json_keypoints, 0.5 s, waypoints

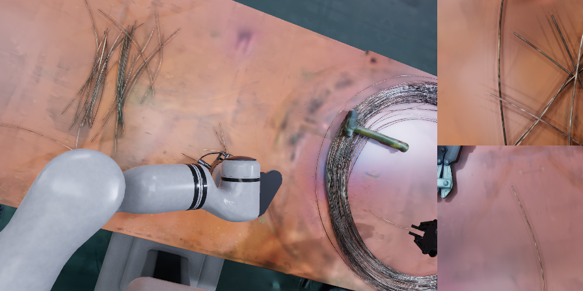R 273 -580 83, 3 -12 -99, -99 9 -5, 13. L 277 -17 7, -1 0 -100, -97 26 1, 1. Camera 295 80 709, 7 -14 -99, 28 -95 15
{"right": {"points": [268.8, -565.4, 202.0, 289.1, -581.4, 83.7, 256.7, -578.4, 82.3]}, "left": {"points": [277.9, -16.8, 126.9, 266.8, -14.4, 6.9, 287.4, -19.9, 6.8]}}

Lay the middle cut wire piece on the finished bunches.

{"right": {"points": [269.0, -565.0, 202.0, 289.4, -581.3, 83.7, 256.6, -578.3, 82.2]}, "left": {"points": [279.2, -16.2, 166.1, 269.0, -14.1, 46.1, 288.3, -19.3, 46.0]}}
